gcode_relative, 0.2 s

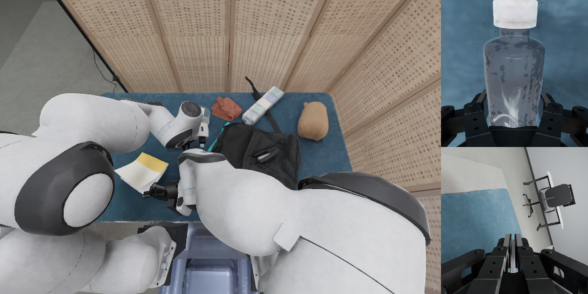R 192 255 164, -12 94 -31, 28 33 90, 5. L 449 166 48, -3 26 -97, -99 -14 -1, 49. Camera 132 -37 857, 37 3 -93, 5 -100 -1

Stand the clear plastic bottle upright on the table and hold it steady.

T1 G91 G1 X0.0 Y0.0 Z0.0 A0.0 B0.0 C0.0 S0.0
T2 G91 G1 X5.0 Y4.4 Z28.3 A0.0 B0.0 C0.0 S9.1
